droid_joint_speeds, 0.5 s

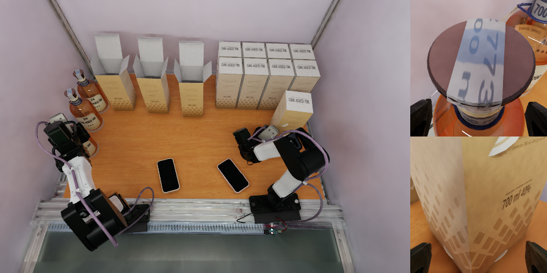R joints 27 92 23 9 72 57, 284 -343 76, 56 -79 -26, -81 -58 1, 69. L joints 33 60 36 -6 0 0, 292 489 191, 73 46 -50, 53 -85 0, 70. Camera -183 14 945, 48 -5 -87, -8 -100 2

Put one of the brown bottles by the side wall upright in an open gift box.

[0.00, 0.00, 0.00, 0.00, 0.00, 0.00, 0.24, 0.00, 0.12, 0.01, 0.11, 0.00, 0.00, 0.25]
